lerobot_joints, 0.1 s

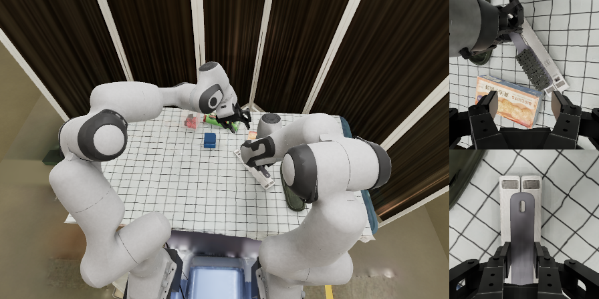R joints -5 9 14 -144 -7 150 112, 446 -174 87, -5 -3 -100, -63 77 1, 23. L joints 42 34 -72 -114 11 132 100, 536 -63 247, -8 -41 -91, -7 91 -41, 56. Camera -139 -12 1109, 55 1 -84, 6 -100 3
{"right_j1.pos": -5.0, "right_j2.pos": 9.4, "right_j3.pos": 14.3, "right_j4.pos": -143.9, "right_j5.pos": -7.5, "right_j6.pos": 149.7, "right_j7.pos": 111.5, "right_grip.pos": 27, "left_j1.pos": 41.8, "left_j2.pos": 34.2, "left_j3.pos": -71.9, "left_j4.pos": -114.2, "left_j5.pos": 10.9, "left_j6.pos": 132.1, "left_j7.pos": 100.1, "left_grip.pos": 66}

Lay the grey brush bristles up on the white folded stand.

{"right_j1.pos": -4.8, "right_j2.pos": 9.5, "right_j3.pos": 14.1, "right_j4.pos": -143.8, "right_j5.pos": -7.8, "right_j6.pos": 150.0, "right_j7.pos": 111.8, "right_grip.pos": 0, "left_j1.pos": 42.3, "left_j2.pos": 34.2, "left_j3.pos": -72.1, "left_j4.pos": -114.4, "left_j5.pos": 10.6, "left_j6.pos": 131.7, "left_j7.pos": 100.3, "left_grip.pos": 66}
